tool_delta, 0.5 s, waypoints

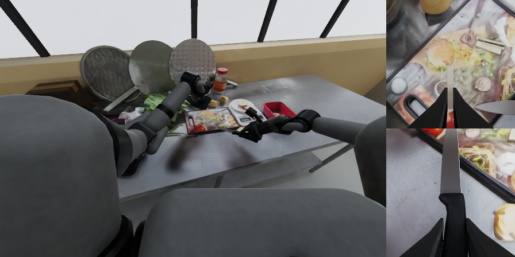R 245 468 412, -65 70 28, 56 20 80, 25. L 60 419 568, 31 84 44, 81 1 -58, 6. Base. Camera 523, 0 72 69, 100 0 0

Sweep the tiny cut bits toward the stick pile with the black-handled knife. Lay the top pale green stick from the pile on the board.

R499499506500500500475 L494497496500498498498 B500500501
